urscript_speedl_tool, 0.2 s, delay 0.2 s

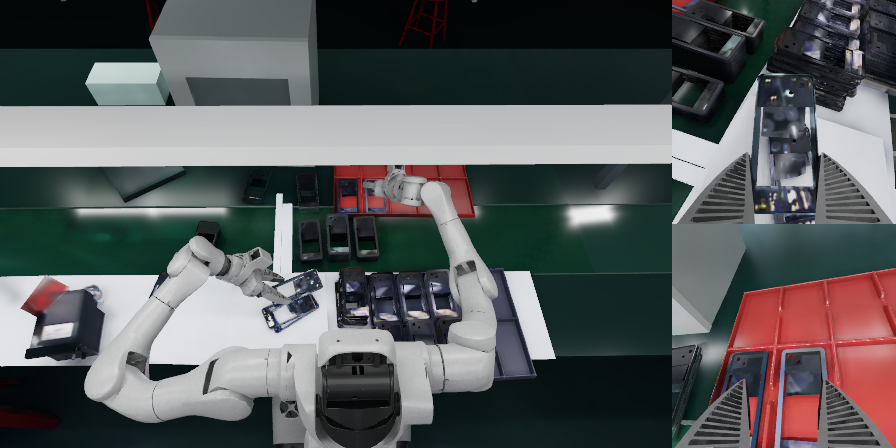R 160 1180 913, -22 75 62, 97 23 7, 77. L -150 1181 502, 58 81 6, 33 -17 -93, 73. Camera 1279, 1 85 53, 100 -1 0

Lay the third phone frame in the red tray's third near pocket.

speedl(in_tool([-0.047, -0.088, -0.112, 0.48, 0.08, 0.19]), a=5) # right
rq_move(57) # right
speedl(in_tool([0.082, -0.007, -0.028, -0.20, 0.39, -0.32]), a=5) # left
rq_move(123) # left
